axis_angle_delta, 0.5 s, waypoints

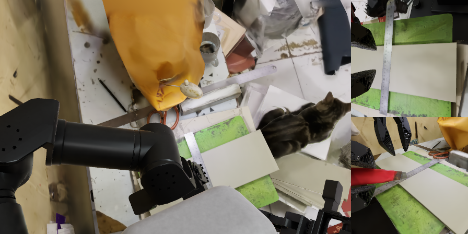R 150 -173 115, 40 67 -62, -35 -51 -78, 31. L 247 -79 114, 7 -26 -96, 98 21 1, 37. Camera 130 12 1134, 29 -5 -96, -18 -98 0

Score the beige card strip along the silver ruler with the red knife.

right position: 2.3 -1.9 -1.1; rotation: -0.30 -0.60 0.75 44.9; gripper: 2.1
left position: 0.5 -0.6 0.7; rotation: -0.36 -0.89 -0.27 0.9; gripper: 3.6
